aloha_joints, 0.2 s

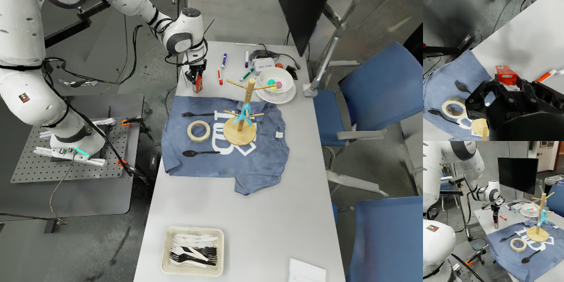R joints 41 32 -6 -117 6 149 71, 488 339 76, 0 0 -100, 67 74 0, 49. Camera 521 -421 856, 3 45 -89, 100 -6 0
[0.716, 0.567, -0.105, -2.041, 0.107, 2.600, 1.247, 0.56]

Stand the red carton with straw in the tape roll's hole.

[0.717, 0.572, -0.107, -2.032, 0.104, 2.595, 1.249, 0.55]
